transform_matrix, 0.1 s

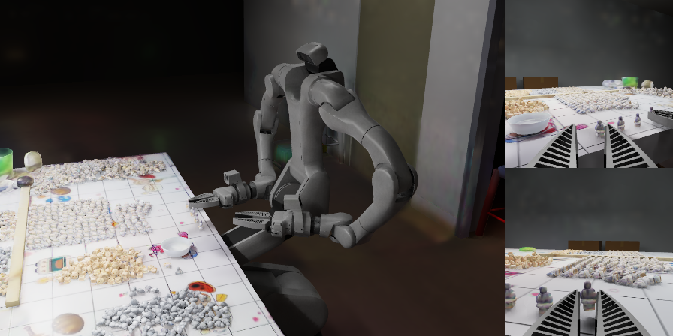R 130 -135 21, 98 22 1, 22 -98 1, 20. L 21 113 59, 89 -45 2, -45 -89 0, 32. Base. Camera 467 1606 805, -30 -89 -34, -95 31 0
right matrix: -0.014 0.222 0.975 0.130 0.007 -0.975 0.222 -0.135 1.000 0.010 0.012 0.021; gripper: 0.020
left matrix: -0.018 -0.449 0.893 0.021 0.007 -0.893 -0.449 0.113 1.000 -0.002 0.019 0.059; gripper: 0.032
base: 0.000 0.000 0.000

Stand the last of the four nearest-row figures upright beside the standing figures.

right matrix: -0.014 0.222 0.975 0.129 0.007 -0.975 0.222 -0.135 1.000 0.010 0.012 0.016; gripper: 0.018
left matrix: -0.017 -0.449 0.893 0.021 0.009 -0.893 -0.449 0.113 1.000 0.000 0.019 0.059; gripper: 0.033
